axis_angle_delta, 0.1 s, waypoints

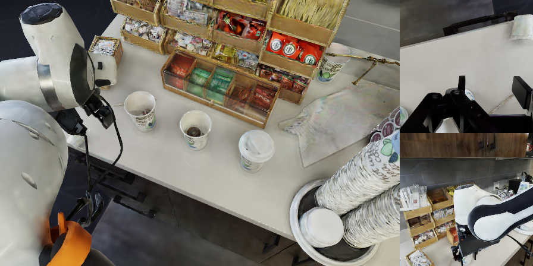R 438 347 150, -1 1 -100, 17 99 1, 62. Camera 196 -82 848, 41 22 -88, 46 -89 0

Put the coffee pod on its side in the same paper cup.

position: -2.0 4.7 -0.6; rotation: -0.66 -0.24 0.71 1.1; gripper: 6.2
